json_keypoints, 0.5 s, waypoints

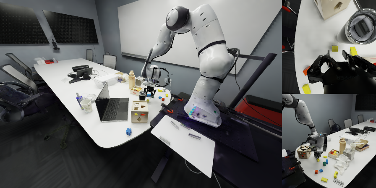R 448 -48 69, -6 25 -97, 97 23 0, 57. Camera 1 611 610, 55 -64 -54, -75 -66 3
{"arm": {"points": [455.9, -77.8, 185.3, 410.9, -56.8, 69.5, 485.8, -38.8, 69.2]}}

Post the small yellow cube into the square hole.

{"arm": {"points": [453.3, -66.1, 145.2, 408.6, -44.6, 29.4, 483.5, -27.3, 29.2]}}
